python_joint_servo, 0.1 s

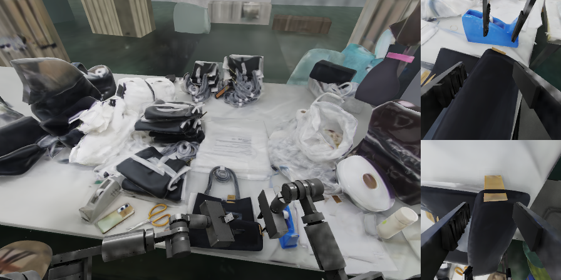R joints 110 -91 -88 -88 -6 103 96, 448 -227 114, 10 10 -99, -99 -13 -11, 51. L joints 61 92 -23 -63 -21 32 -5, 438 -121 132, 23 -77 -60, -96 -29 1, 57. Torso joints 170. Base. Camera 60 -2 966, 73 0 -68, 0 -100 0
right.servo_j([1.926, -1.595, -1.529, -1.529, -0.096, 1.792, 1.674])
right.gripper.move(0.051)
left.servo_j([1.068, 1.610, -0.406, -1.102, -0.361, 0.566, -0.084])
left.gripper.move(0.057)
torso.move(0.170)
base.move(0.000, 0.000, 0.000)

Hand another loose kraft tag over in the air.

right.servo_j([1.847, -1.585, -1.494, -1.580, -0.051, 1.693, 1.700])
right.gripper.move(0.052)
left.gripper.move(0.056)
